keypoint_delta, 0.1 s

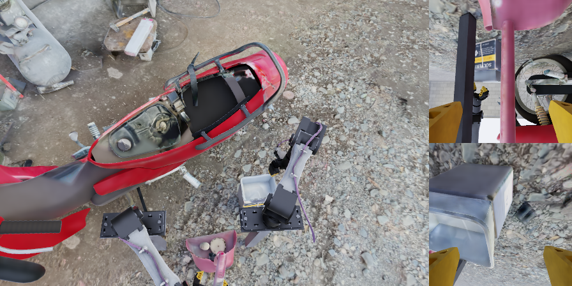R 347 1250 493, -25 92 -30, 95 30 13, 79. L 7 1225 22, 28 57 77, -94 2 33, 81. Camera 1496, 1 88 47, 100 -1 0

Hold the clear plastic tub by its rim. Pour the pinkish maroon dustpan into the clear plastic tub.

R493505491500491488489495486 L493503506508480510497491507
